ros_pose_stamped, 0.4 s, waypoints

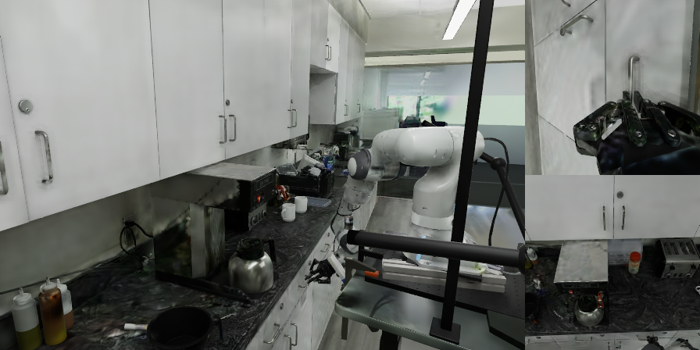R 507 -274 -129, 71 37 -60, 62 9 78, 15. Camera -89 1089 699, 52 -83 -22, -85 -53 0
pose: {position: {x: 0.5066, y: -0.2742, z: -0.1289}, orientation: {x: 0.540, y: 0.713, z: 0.405, w: 0.190}}
gripper: {position: 0.0147}

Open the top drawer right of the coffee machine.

pose: {position: {x: 0.4923, y: -0.2763, z: -0.1292}, orientation: {x: 0.542, y: 0.714, z: 0.402, w: 0.186}}
gripper: {position: 0.0005}
